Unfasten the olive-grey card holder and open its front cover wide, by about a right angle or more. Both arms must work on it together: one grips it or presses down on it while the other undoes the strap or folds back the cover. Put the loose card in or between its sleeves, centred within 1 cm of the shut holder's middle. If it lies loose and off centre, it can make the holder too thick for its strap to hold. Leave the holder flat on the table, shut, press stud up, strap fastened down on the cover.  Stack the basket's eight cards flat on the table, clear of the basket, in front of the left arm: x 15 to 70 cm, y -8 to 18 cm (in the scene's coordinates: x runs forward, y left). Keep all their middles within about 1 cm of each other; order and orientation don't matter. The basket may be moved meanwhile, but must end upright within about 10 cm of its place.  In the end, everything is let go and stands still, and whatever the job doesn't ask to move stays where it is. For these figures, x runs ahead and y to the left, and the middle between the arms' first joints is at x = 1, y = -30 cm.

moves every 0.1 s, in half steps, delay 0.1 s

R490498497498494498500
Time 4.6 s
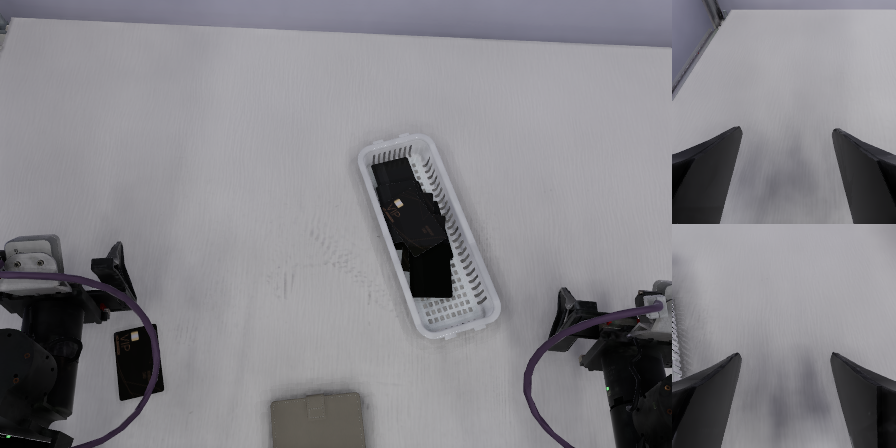C567 R582672304511523597599498490087 L427666317490514598599506510087

R482496491496488496500
R465490484494478494500
R451484481491468490500
R432486471487456487500
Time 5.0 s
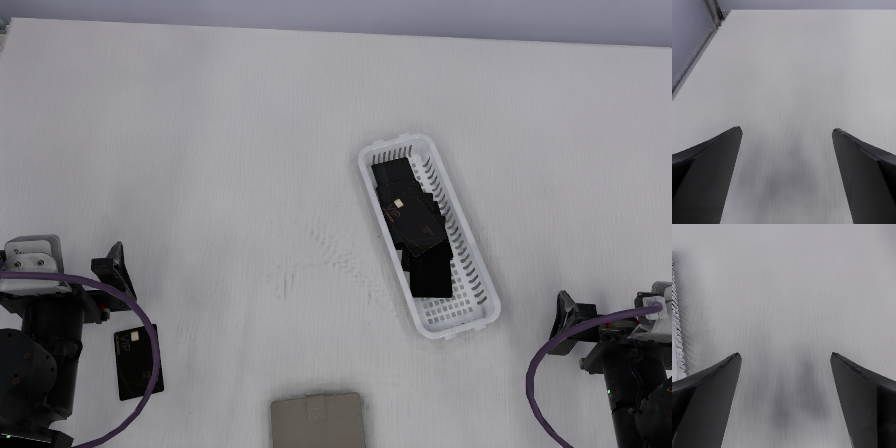C567 R580671303508524597600497493087 L427666317490514598599506510087

R420494466481450485500
R414496464479446483500
R412494465477444481500
R414490468479442481500
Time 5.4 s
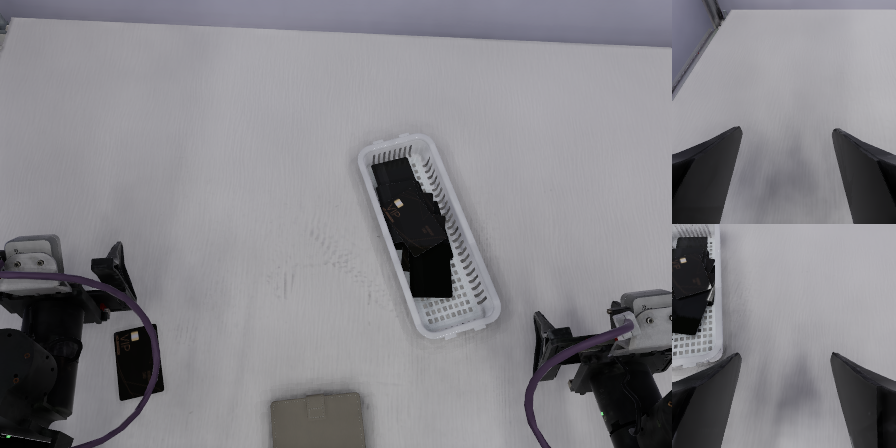C567 R570668298489530595599491514087 L427666317490514598599506510087

R414486466479442481500
R416490464479442481500
R414492460479442481500
R416492460481442483500
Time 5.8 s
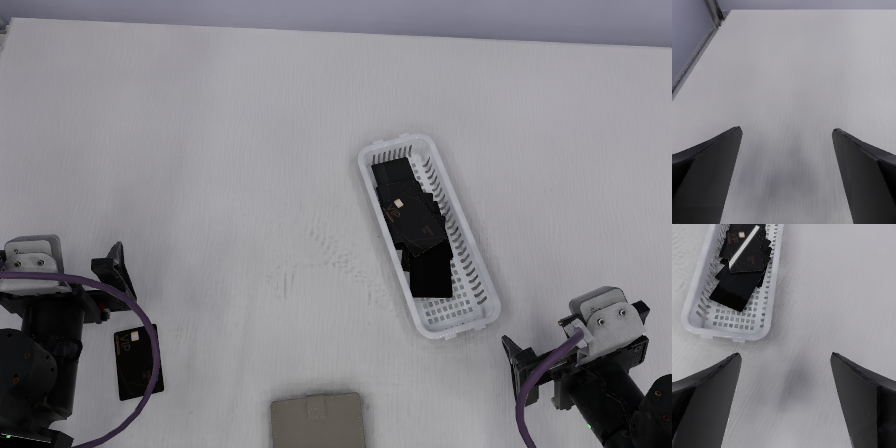C567 R559667294468540586591486540087 L427666317490514598599506510087

R416492458483442483500
R418492460483442485500
R418494460483442485500
R418498460483442485500
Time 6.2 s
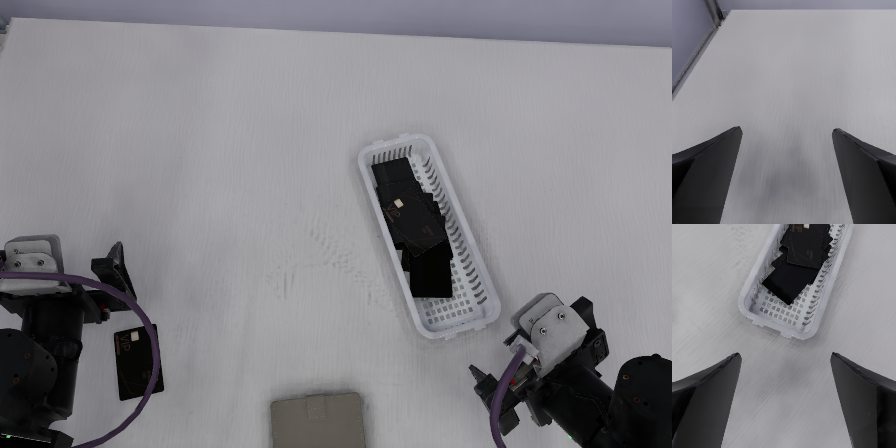C567 R547666288451551571576484563087 L427666317490514598599506510087

R418500458485442485500
R420502458485442485500
R420502460485444487500
R422506460485444487500
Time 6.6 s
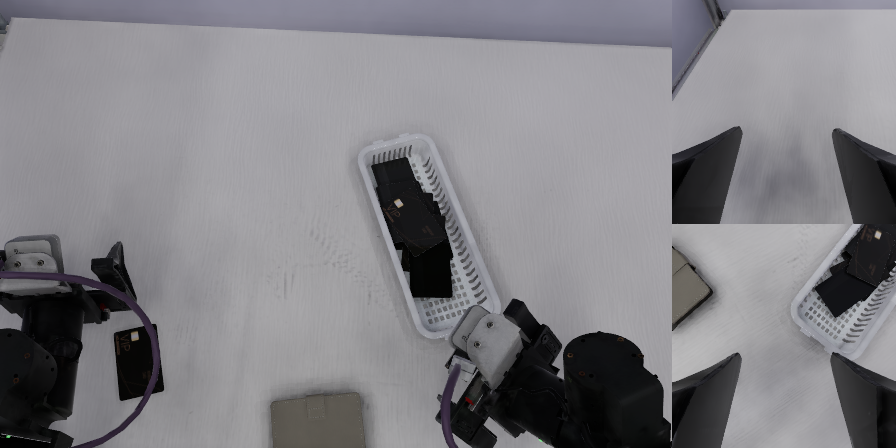C567 R536669283440561551555486582087 L427666317490514598599506510087

R420508460487444489500
R420510458487442489500
R420510458485442491500
R442500471490458495500
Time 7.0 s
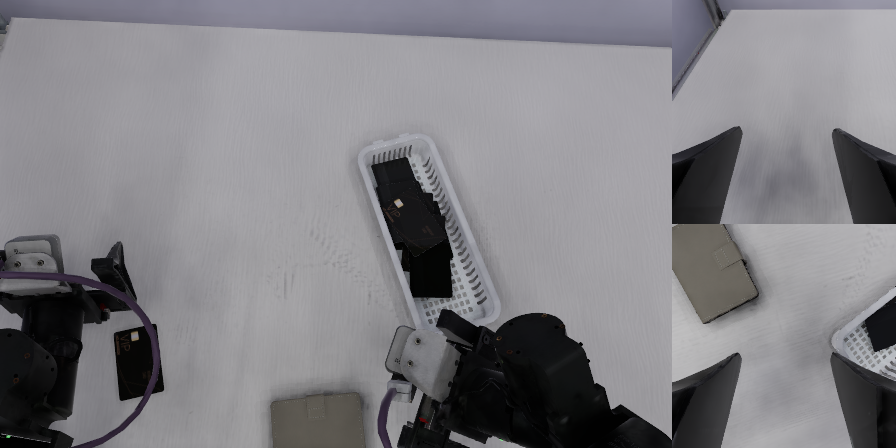C567 R525673277435570529532490594087 L427666317490514598599506510087

R447498473492462496500
R452496470492464496500
R446498471490462497500
R457496478492470498500
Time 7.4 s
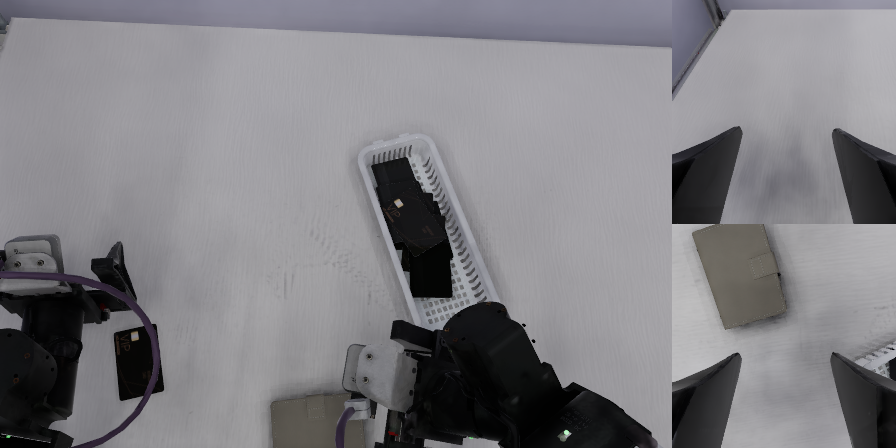C567 R518675274435575515515493599087 L427666317490514598599506510087

R465496480492474500500
R469494480494476500500
R467492480494476500500
R467492480494478502500
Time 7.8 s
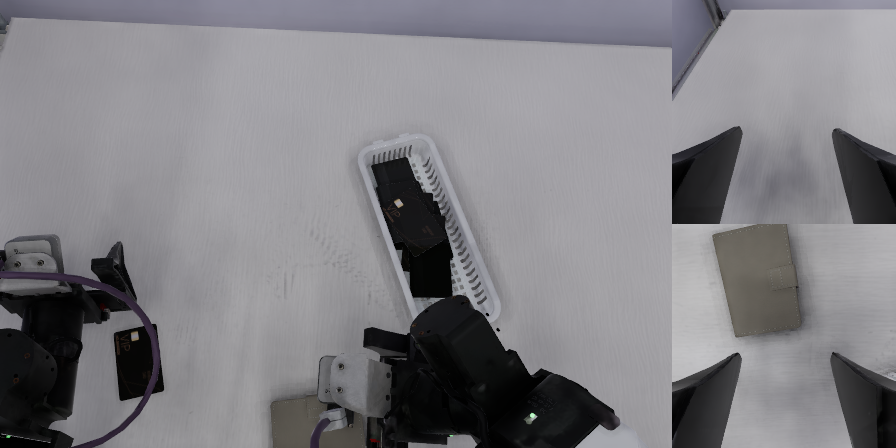C567 R514676272437577506505496600087 L427666317490514598599506510087

R469490482492480502500
R469492482492480502500
R469492482492480502500
R473490483494482502500
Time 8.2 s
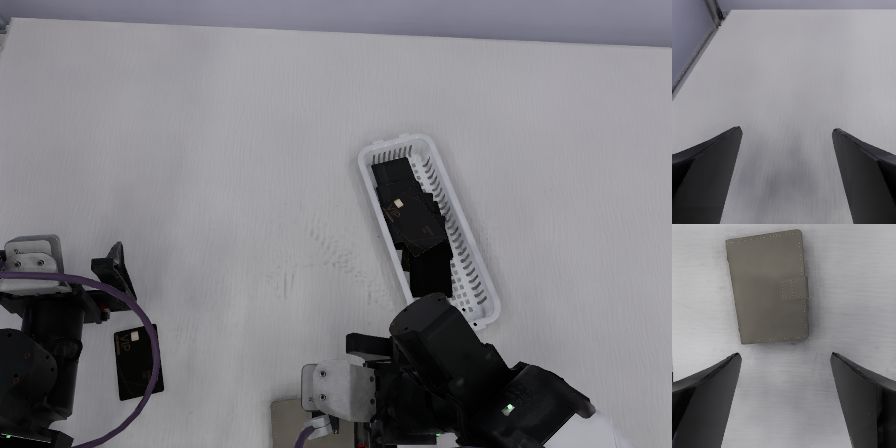C567 R511677270438578500498498600087 L427666317490514598599506510087

R479488485494486502500
R481486489496488504500
R484486491496490504500
R485488489496492506500
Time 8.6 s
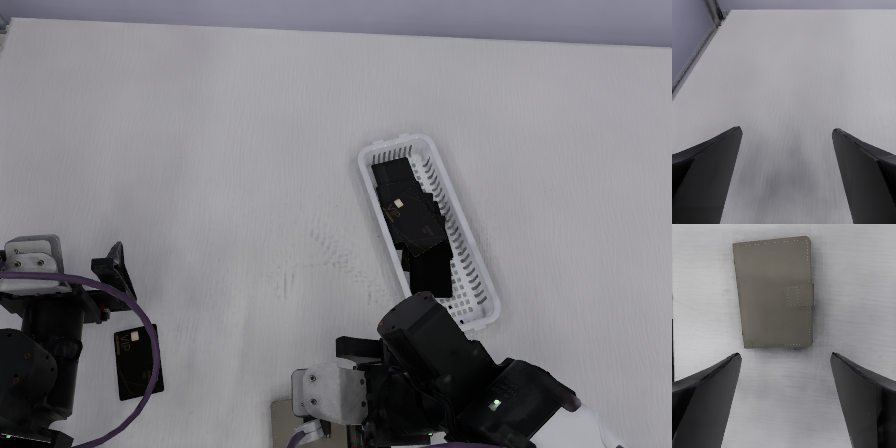C567 R510678270439579498495499600087 L427666317490514598599506510087

R485486489494492506500
R485486489494492506500
R485488491496492504500
R490492495498494502500
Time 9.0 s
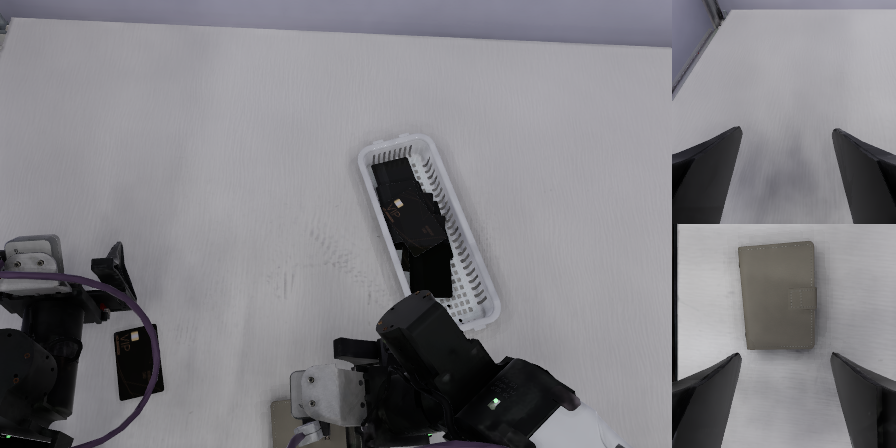C567 R509677269438578496493500600087 L427666317490514598599506510087

R496498494
hold
hold
hold
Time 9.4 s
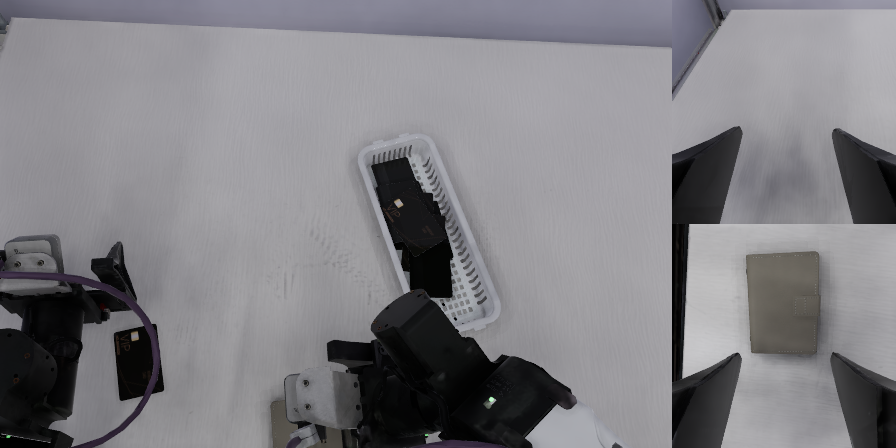C567 R508676268437577493490501600087 L427666317490514598599506510087

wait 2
R490506501
R480512499
R472522499
R468524504
R475516511504504504500
